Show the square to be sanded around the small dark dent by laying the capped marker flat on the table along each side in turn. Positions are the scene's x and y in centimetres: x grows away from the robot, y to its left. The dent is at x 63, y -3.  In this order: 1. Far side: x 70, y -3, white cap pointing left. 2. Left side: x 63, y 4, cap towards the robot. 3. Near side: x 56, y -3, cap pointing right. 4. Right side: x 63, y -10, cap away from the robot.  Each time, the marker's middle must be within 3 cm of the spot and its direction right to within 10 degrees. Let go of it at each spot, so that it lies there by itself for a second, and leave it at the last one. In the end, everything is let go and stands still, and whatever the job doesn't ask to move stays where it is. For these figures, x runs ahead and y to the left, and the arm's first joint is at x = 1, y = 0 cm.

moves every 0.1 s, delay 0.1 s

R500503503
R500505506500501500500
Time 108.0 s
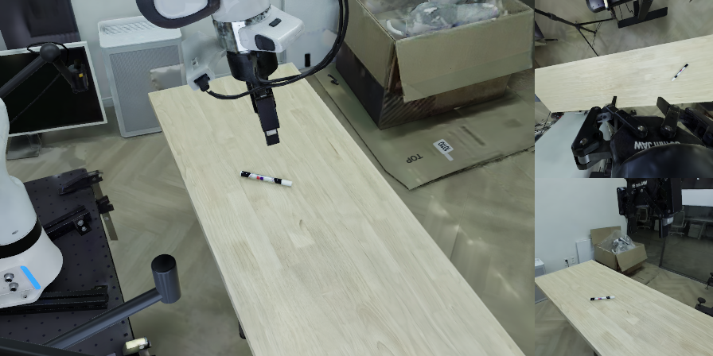C543 R502646433518598493481510598088e371566423

R500513513500502501500
R501519520500503501500
R501528529501505501500
R503535536501505501500
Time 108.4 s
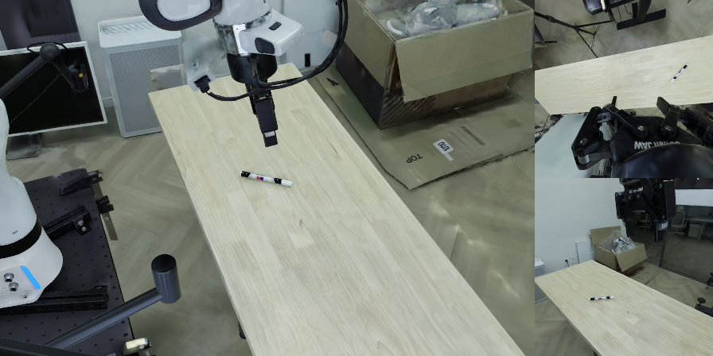C543 R501650436517598493482510598088e373566424

R503543542501506501500
R503548547502507501500
R503554551502508502494
R502557554502508502494
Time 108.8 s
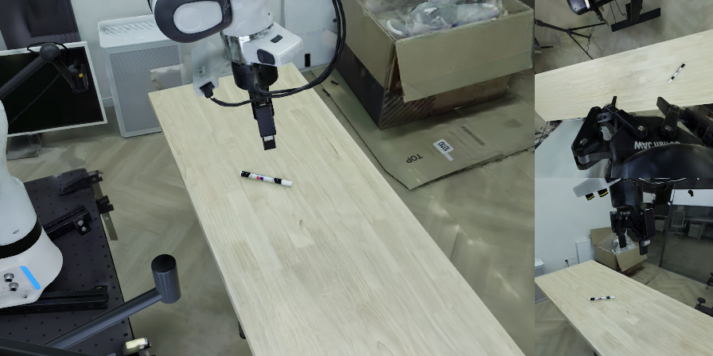C543 R501662448514599492487509599087e379566426

R503561556503509502493
R503563558503509502500
R503565559503509503500
R503566560503510503500
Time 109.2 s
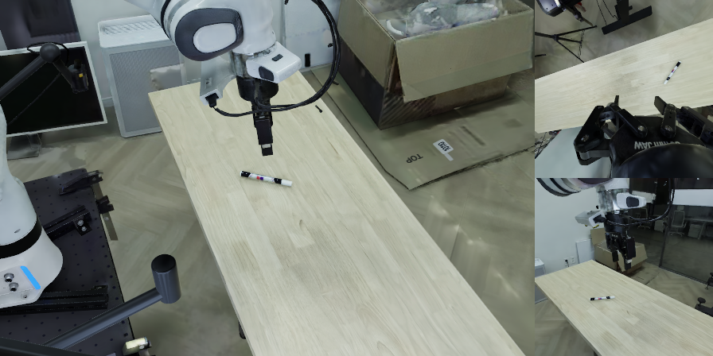C543 R501680464511599493494508599079e390568432

R505565561503510503495
R508564562503510503495
R510563561503510503494
R511562560503510502500
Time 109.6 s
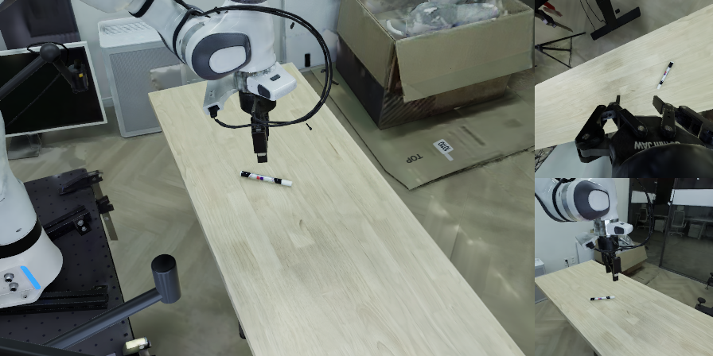C543 R499699481507600494502506600074e403572439

R511561558503509502500
R511559556503509502500
R511556553502509502500
R512553551502509502500
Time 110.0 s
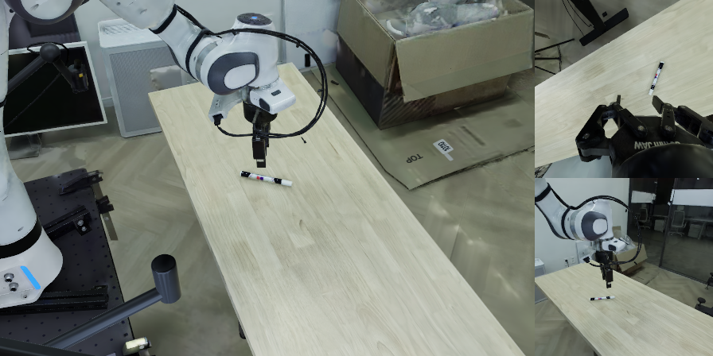C543 R498717496503600496510504599072e417580448

R512549547502509501495
R512547545502508501495
R511542540502508501495
R510539537502508500500
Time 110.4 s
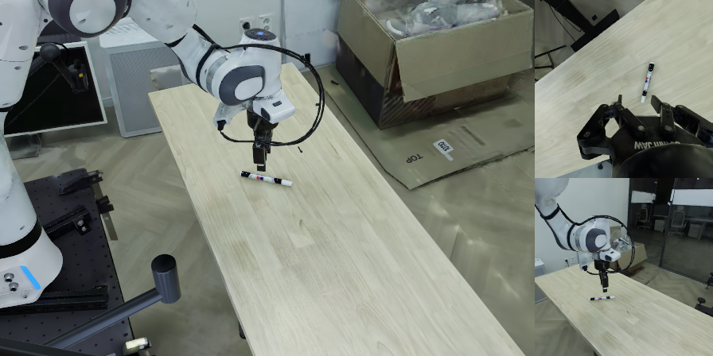C543 R499732508501600497517503599067e426590456

R510534532503508500500
R510530529503507500500
R509524523502507500500
R509520520502506500500
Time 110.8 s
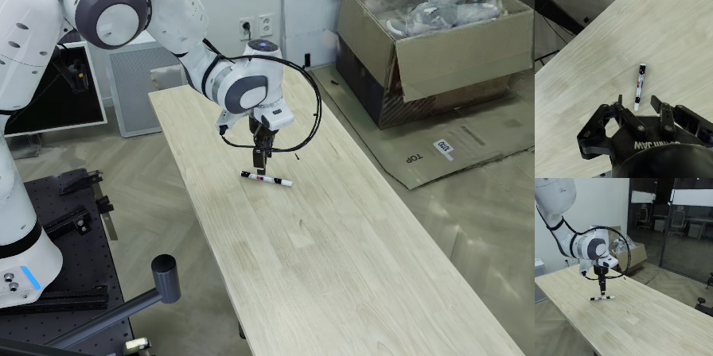C543 R499742516500600498522502597066e431598462

R508516516502506500500
R508513514502505500500
R508510510501504499500
R507507508501504499500
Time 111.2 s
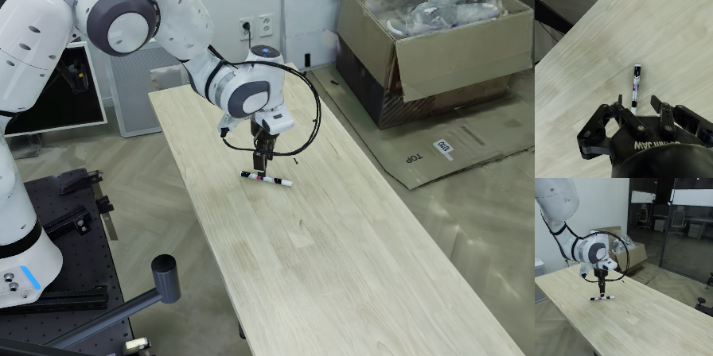C543 R499747519499600499526502597066e433603464

R507504507501503499500
R506502506501503499500
R507501505
R506501504
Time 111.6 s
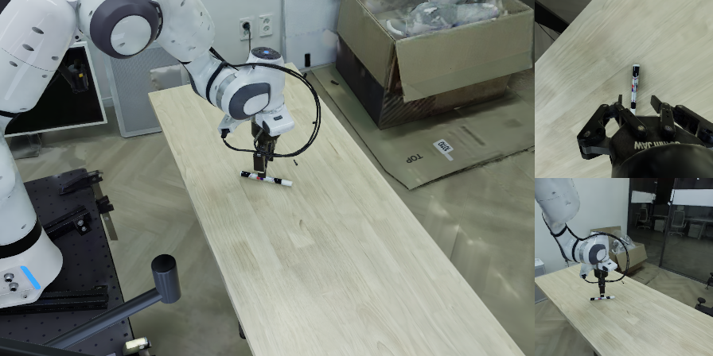C543 R500748520499600499527501596066e433604465

R506501504
R505501504
R503501503
R502501502
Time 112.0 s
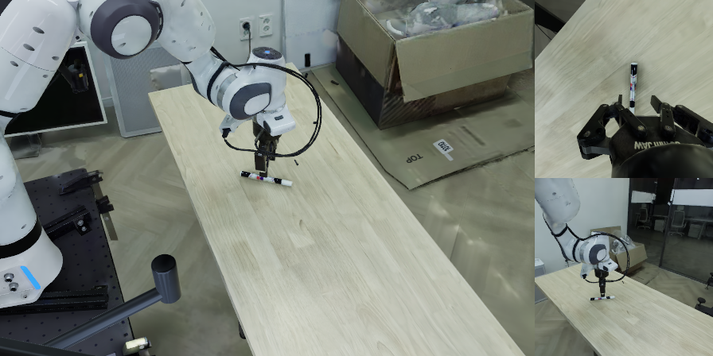C543 R501748521500600500529501596066e433605465

hold
hold
hold
hold
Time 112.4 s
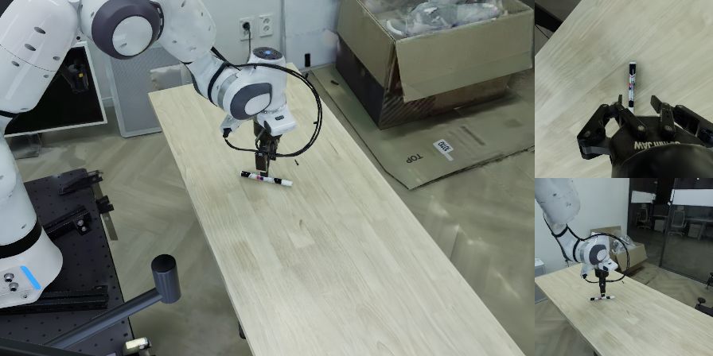C543 R501749521500600500529500596066e434605466

R499501499
R498503499
R498507498
R497511497
R496515496
R496516496
R496515496
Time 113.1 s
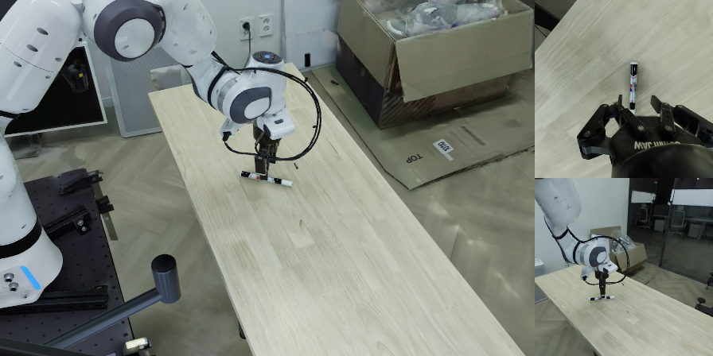C543 R501751521500600500529500596066e434607466

R497513497
R498509498
R498507499
R499504499
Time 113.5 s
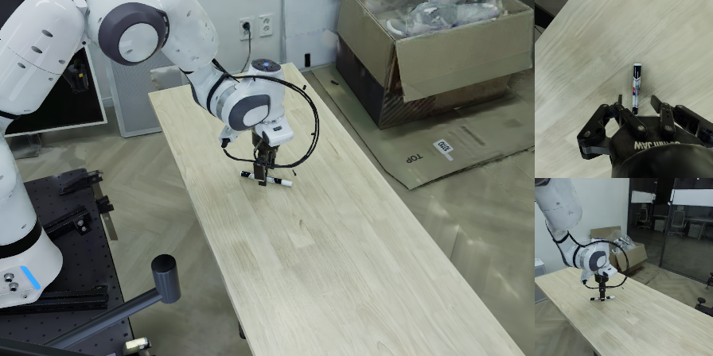C543 R500755520500600500530500596066e435609467

R499502500
hold
hold
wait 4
R500500499500499500460
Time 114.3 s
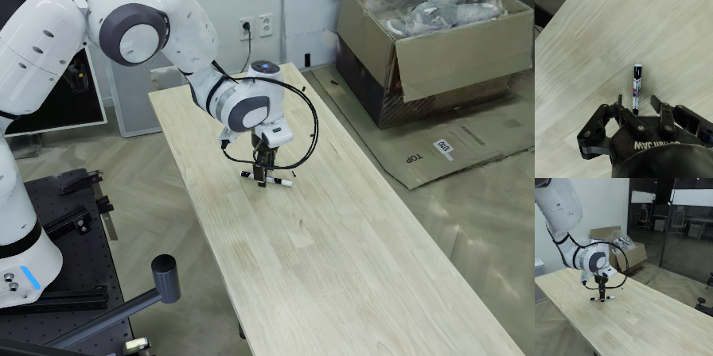C543 R500756520500600500529500596066e435609467

R500500499500499500460
R500501499500499500460
R500501499500499500460
R500501499500499500460
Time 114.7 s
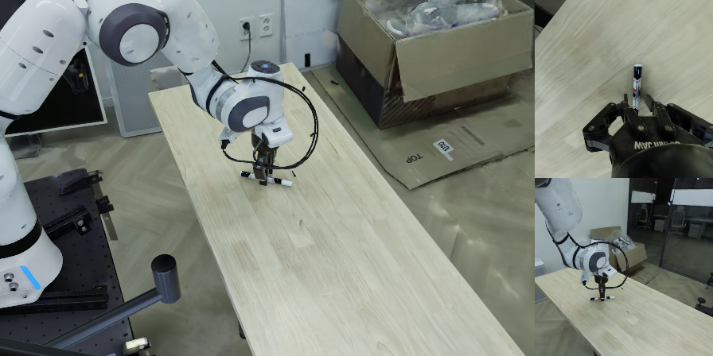C543 R500756520500600500529500596040e435609467

R500500499500499500464
R501500499500499500473
R501500499500499500482
R501500499500499500486
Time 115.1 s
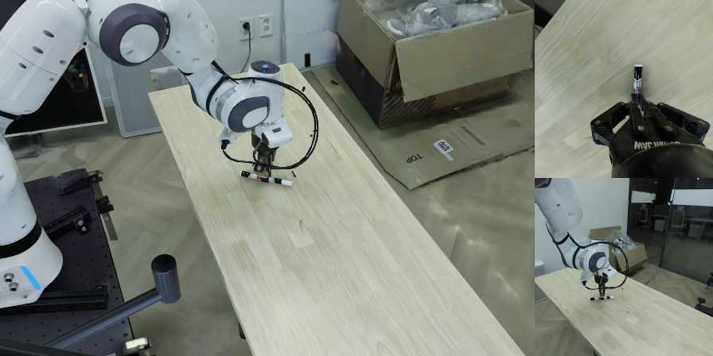C543 R500756520500600500529500596014e435609467

R500500500500499500486
R500500500500500500486
hold
R500496500
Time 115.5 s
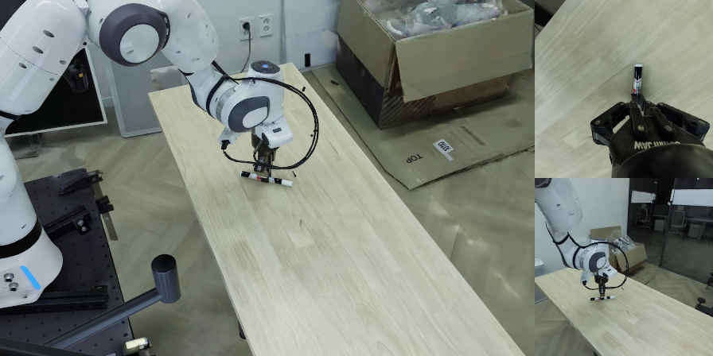C543 R500756520500600500529500596014e435609467

R500492500
R504486497500494500490
R507480494500488500490
R514476488500476500490
R518474483500468501490
R521478478499458502490
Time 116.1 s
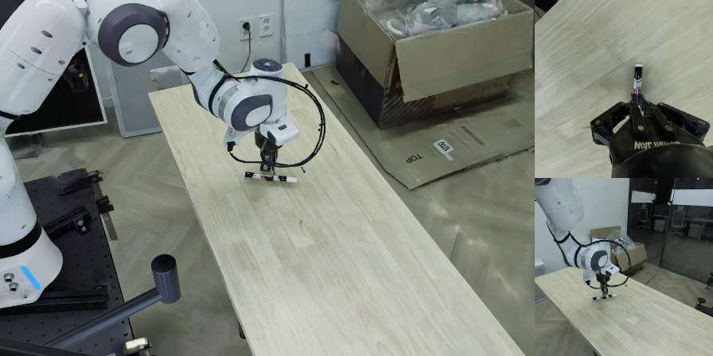C543 R504754518502600500514500599014e436608465

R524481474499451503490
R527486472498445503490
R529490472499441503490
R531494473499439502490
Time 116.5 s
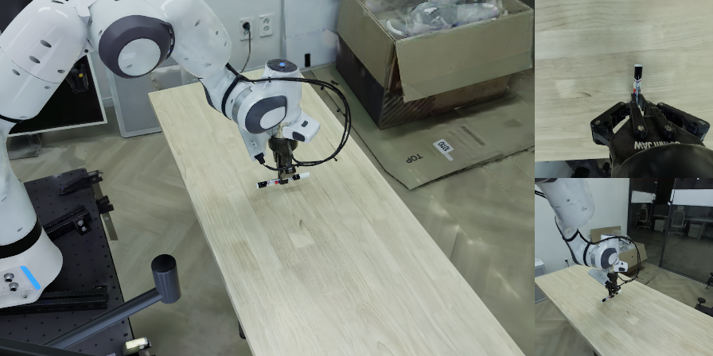C543 R512749510502600500464501593014e440608456

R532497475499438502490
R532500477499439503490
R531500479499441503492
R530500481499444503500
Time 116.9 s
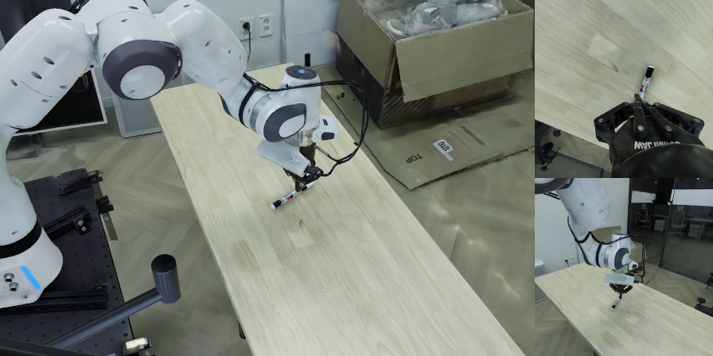C543 R522748500502600499416502554000e445610447

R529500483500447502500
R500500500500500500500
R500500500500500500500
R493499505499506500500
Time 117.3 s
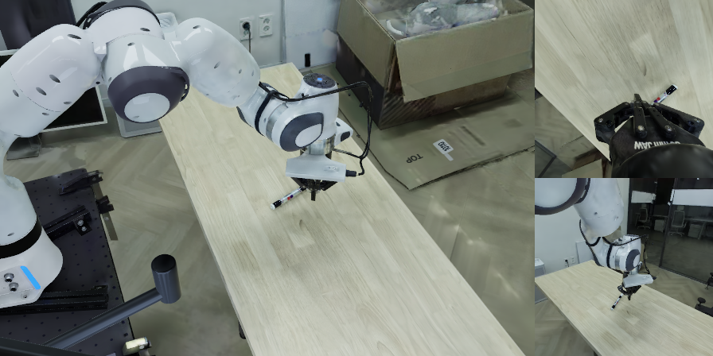C543 R530748494502600500402502517000e449614441

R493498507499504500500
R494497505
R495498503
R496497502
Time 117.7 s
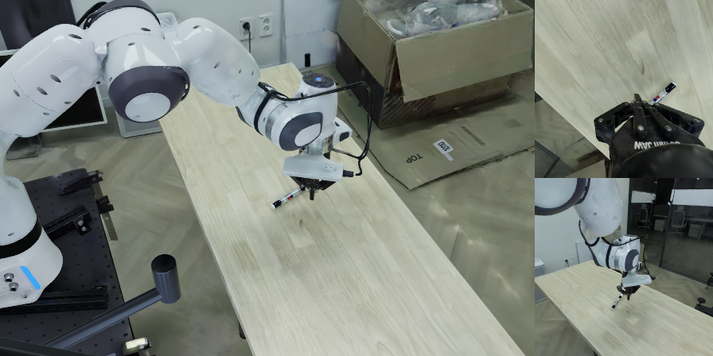C543 R529749495502600500402502520000e449614441

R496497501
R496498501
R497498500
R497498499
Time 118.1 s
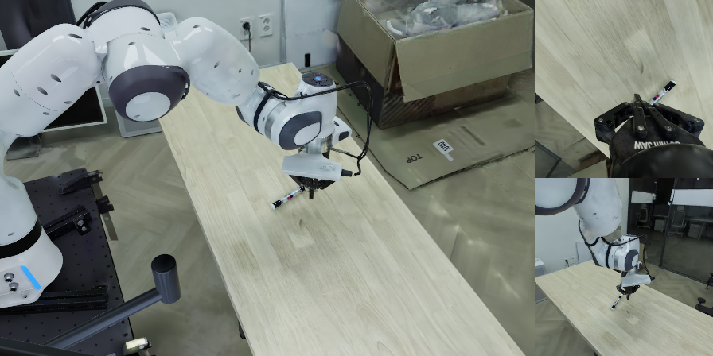C543 R529749496502600500402502522000e449614442

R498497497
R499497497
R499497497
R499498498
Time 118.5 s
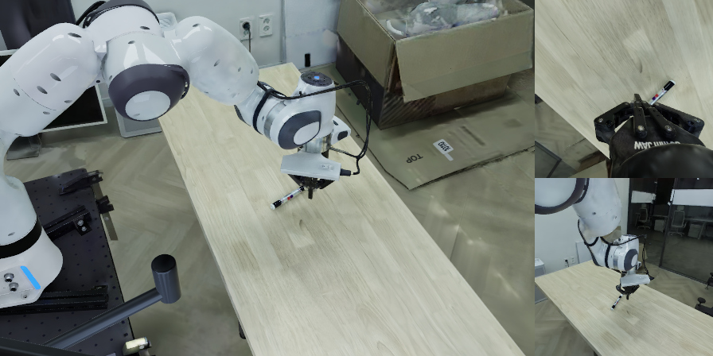C543 R528748496502600499402502522000e448614442

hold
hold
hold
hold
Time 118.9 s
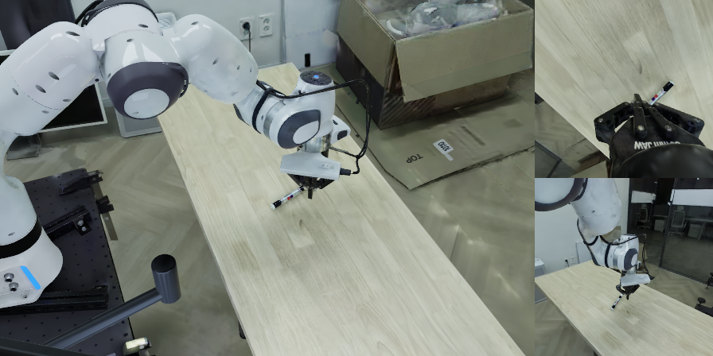C543 R528748496502600499402502522000e448613442

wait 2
R497499504500506500514
R492498508501511500510
R484497515501521501531
R478495521501528501522
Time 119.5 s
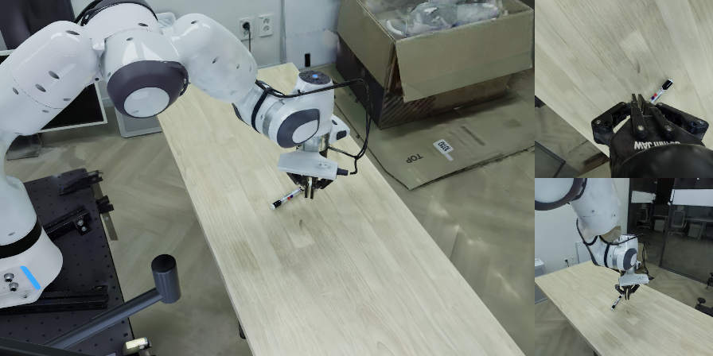C543 R527748496502600498404502528012e448613443

R474493525501534501540
R473492526502536501534
R477492522502534500535
R482493517503532500526
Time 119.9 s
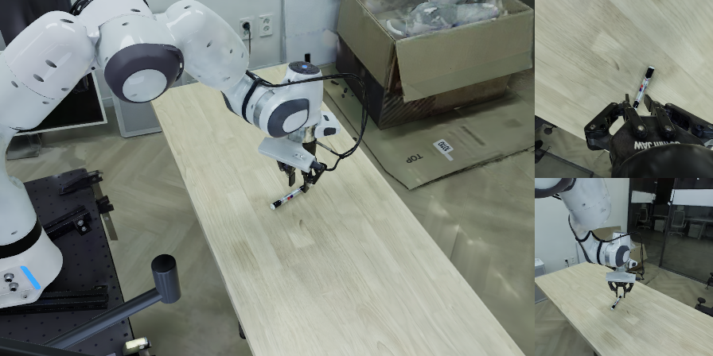C543 R520747503500600497418502557043e445610448

R489496510503524500518
R495498505503518500509
R498499502503511500500
R500501502503506500500
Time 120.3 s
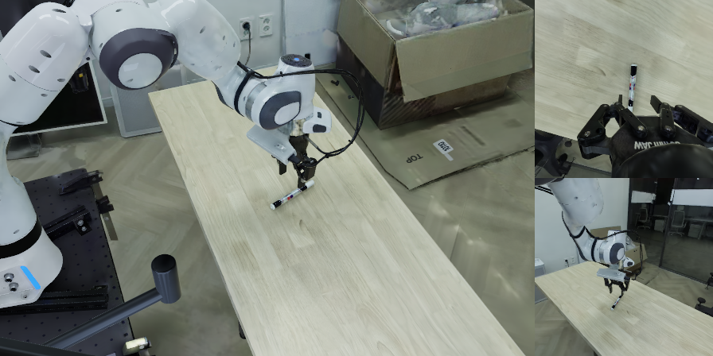C543 R516745506500600497433502575066e442607451

R500501503503503500500
R499501504503502500500
R499501505503501500500
R499501504
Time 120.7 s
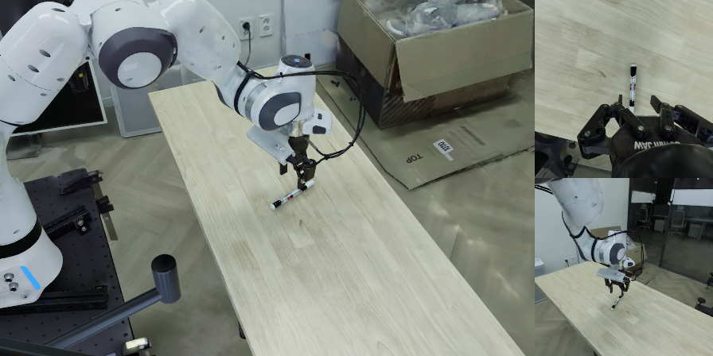C543 R517745506500600498436502577066e442607451

R499500502
hold
hold
hold
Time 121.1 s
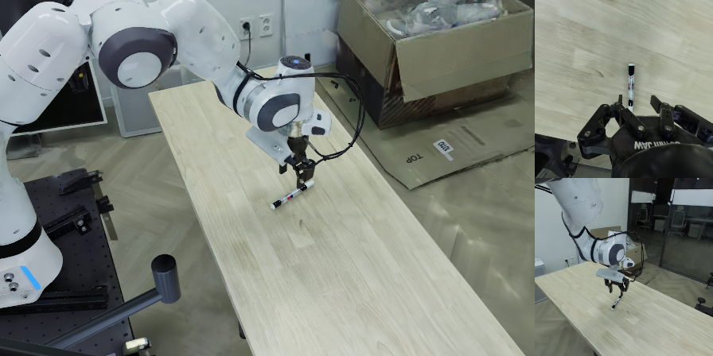C543 R516745507500600499437500578066e442607451

hold
hold
hold
hold
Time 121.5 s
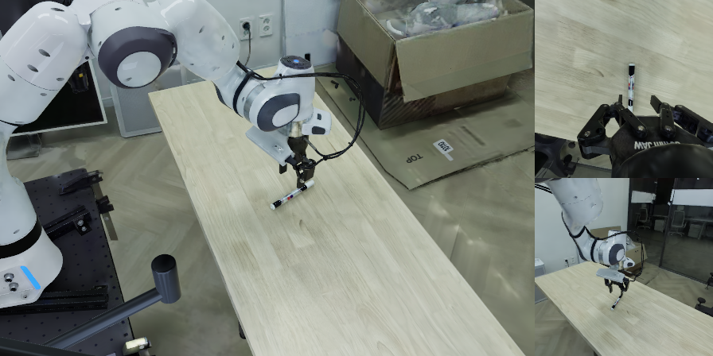C543 R516745507500600500436500577066e442607451

hold
R501503500500499500500
R501506500500497500500
R502512499
R503518498
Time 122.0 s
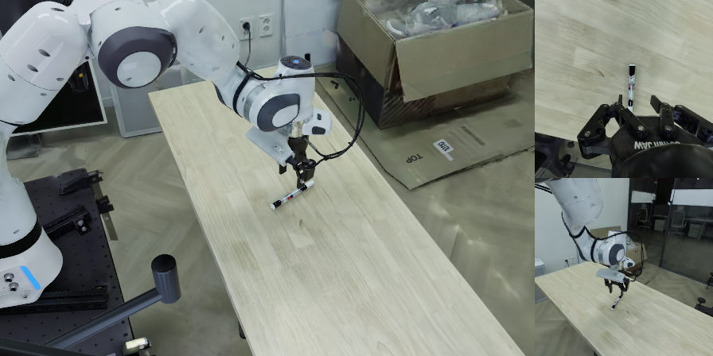C543 R516745506500600499435500576066e442607451

R504523499500500500500
R505527499
R506527501
R507525502
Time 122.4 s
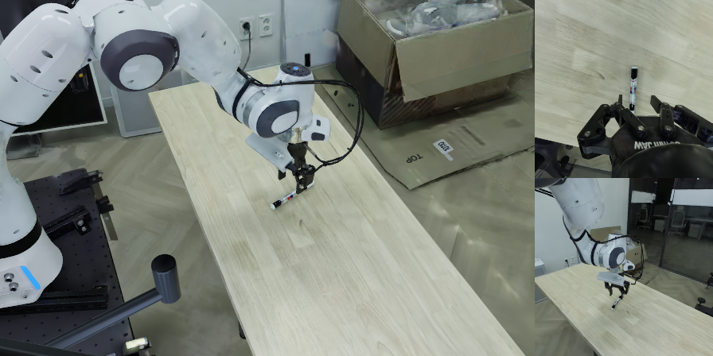C543 R516749505499600499435500576066e443608451

R508521504
R509518505
R510514506
R510511505
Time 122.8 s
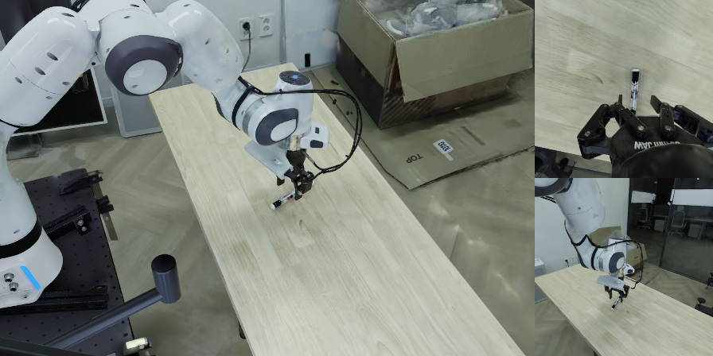C543 R515753504499600499435500576066e444611452

R510509505
R510508505
R509508505
R509508505
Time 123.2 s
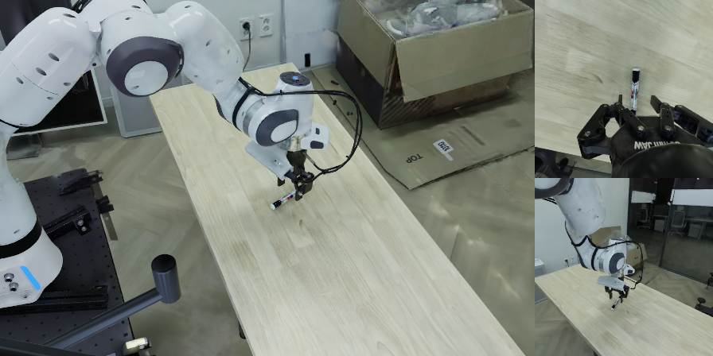C543 R515754504499600499435500576066e444612452

R508508504
R506507502
R504504501500500499460
R501502500500501499460
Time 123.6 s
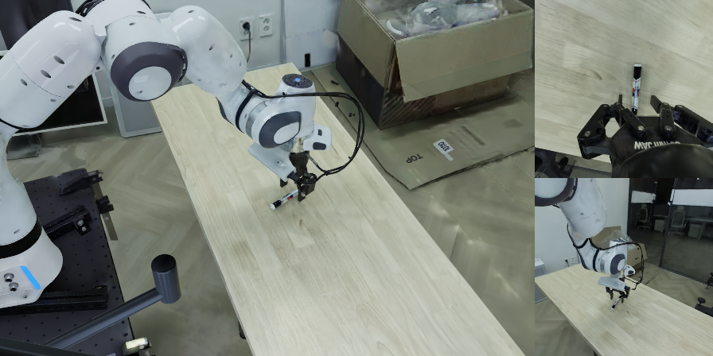C543 R517756505500600500435500576064e445614453

R500499500500501500460
R499498499500501500460
R499498499500501500460
R498498499500501500465
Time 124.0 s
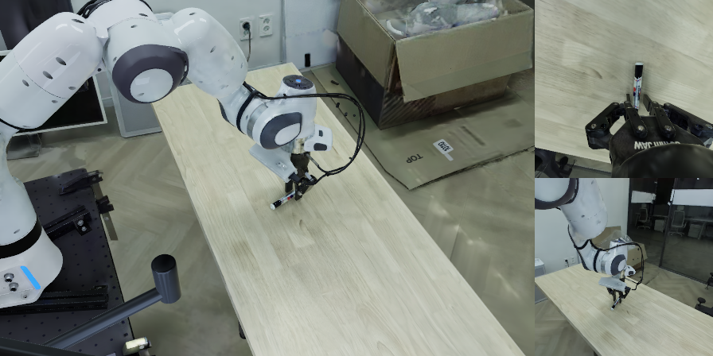C543 R518757506500600500434500575030e446615453

R498498499500501500474
R498498499500501500484
R498498499500501500485
R498498499500500500485
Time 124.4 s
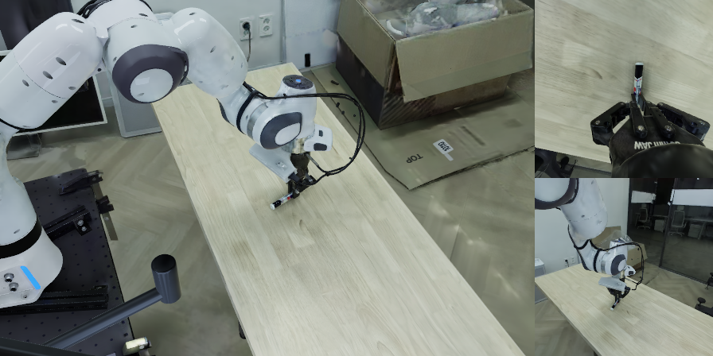C543 R518757505500600500435500576014e446615453

R498498499500500500485
R498498499
R498498499
R498498499
R498498499
R498498499
R498499499
hold
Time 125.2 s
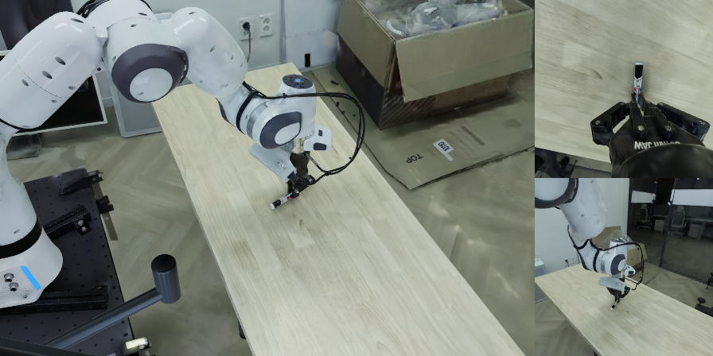C543 R518756505500600499435501576014e446615453

hold
hold
hold
hold
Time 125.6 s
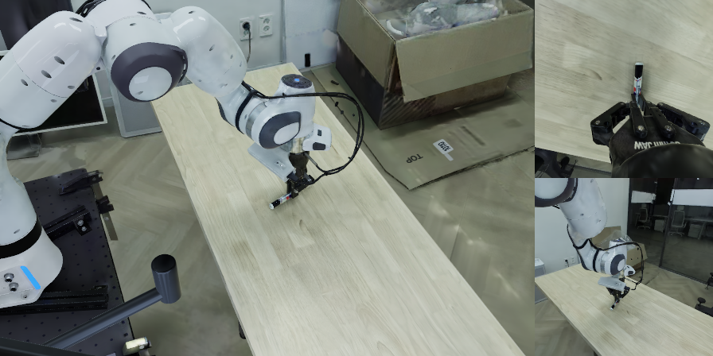C543 R517756505500600500435500576014e445614452

R501496500
R501493500
R505487497500493500490
R508482494500486500490
R514480488500472501490
R518480482499461502490
